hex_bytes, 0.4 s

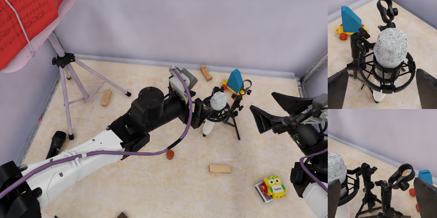R 289 503 310, -52 -20 83, 85 1 53, 82. L 110 525 324, 84 10 54, 55 -18 -82, 75. Camera 797, 0 87 49, 100 0 0

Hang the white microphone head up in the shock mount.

8008008008008008000A87F87ED8018167FE800220
